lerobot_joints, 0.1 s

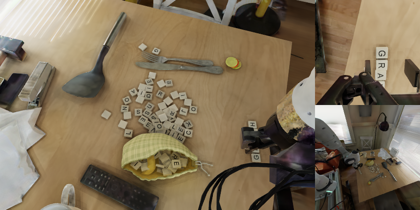R joints 23 12 -13 -154 10 165 91, 405 56 43, 0 0 -100, 100 1 0, 52. Camera 620 214 539, 4 -45 -89, -100 -7 -1
{"j1.pos": 22.8, "j2.pos": 11.6, "j3.pos": -12.9, "j4.pos": -153.9, "j5.pos": 9.7, "j6.pos": 165.3, "j7.pos": 90.8, "grip.pos": 59}

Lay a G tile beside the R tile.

{"j1.pos": 23.4, "j2.pos": 1.5, "j3.pos": -18.2, "j4.pos": -156.2, "j5.pos": 0.6, "j6.pos": 157.7, "j7.pos": 95.0, "grip.pos": 100}
